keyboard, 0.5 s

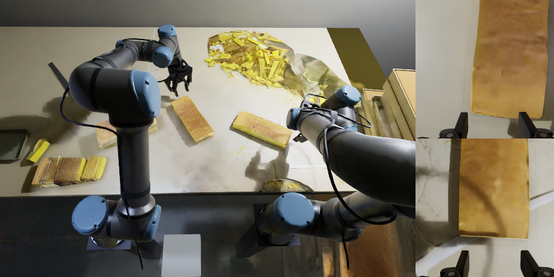R 421 908 564, -23 97 10, 44 1 90, 58. L -114 917 816, 14 97 -21, -82 -1 -57, 58. Camera 988, 2 86 51, 100 -2 0

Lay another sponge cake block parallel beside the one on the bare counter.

L> d129 r3 s45 i1 q15 j1
